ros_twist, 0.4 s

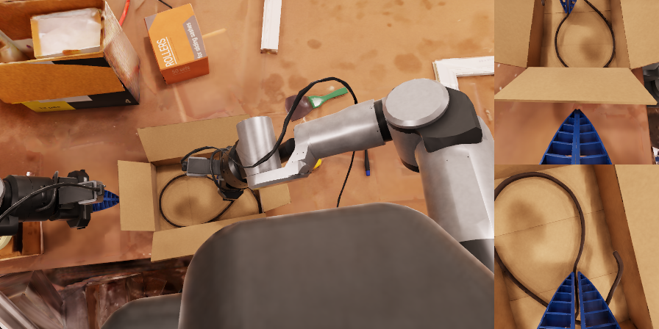R 305 50 30, 8 34 -94, 98 -19 2, 5. L 280 299 85, 1 -60 -80, -100 -1 0, 0. Camera 124 9 906, 23 -3 -97, -14 -99 0

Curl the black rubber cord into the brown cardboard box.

right_twist: {linear: {x: 0.001, y: -0.001, z: 0.001}, angular: {x: 0.00, y: -0.01, z: 0.00}}
right_gripper: {position: 0.018}
left_twist: {linear: {x: 0.001, y: 0.000, z: -0.001}, angular: {x: 0.00, y: 0.00, z: 0.00}}
left_gripper: {position: 0.000}
